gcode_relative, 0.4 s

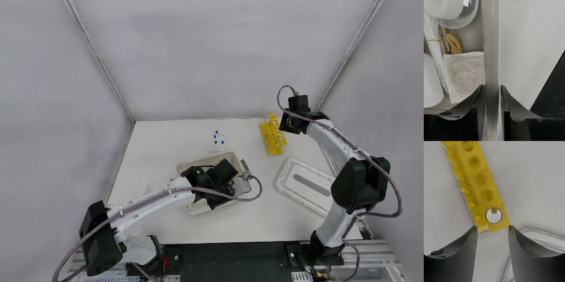R 493 -287 188, 69 -24 -68, -33 -95 0, 33. L 168 52 138, 17 -38 -91, -96 -28 -6, 13. Camera -76 73 802, 63 0 -77, -2 -100 -2

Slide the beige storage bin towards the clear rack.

T1 G91 G1 X0.0 Y0.0 Z0.0 A0.0 B0.0 C0.0 S34.0
T2 G91 G1 X-5.6 Y-10.9 Z0.8 A0.2 B0.3 C-1.8 S0.0
